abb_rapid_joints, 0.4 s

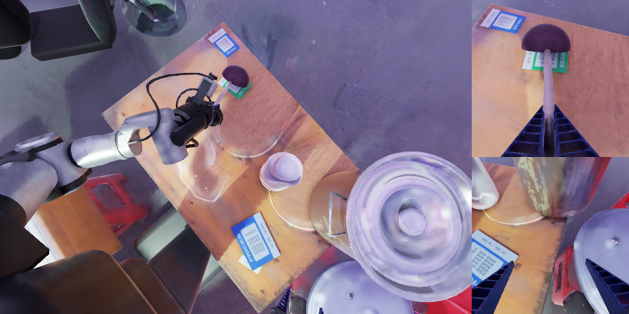R joints 49 -56 2 -132 -18 11 -69, 238 -312 121, 77 23 -60, 29 -96 1, 103. L joints -8 37 -18 -111 1 68 37, 438 320 86, 67 21 -72, 31 -95 1, 14. Camera 306 74 761, 9 9 -99, 75 -66 1
T_ROB_R: MoveAbsJ [49.2,-55.7,2.3,-132.5,-17.5,10.7,-69.3], vmax, fine, tool0;
T_ROB_R: g_MoveTo 103.4;
T_ROB_L: MoveAbsJ [-8.0,36.9,-17.7,-111.4,1.3,67.8,36.7], vmax, fine, tool0;
T_ROB_L: g_MoveTo 13.7;

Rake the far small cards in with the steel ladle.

T_ROB_L: MoveAbsJ [-7.6,36.2,-18.0,-112.6,0.8,69.9,36.1], vmax, fine, tool0;
T_ROB_L: g_MoveTo 0.0;
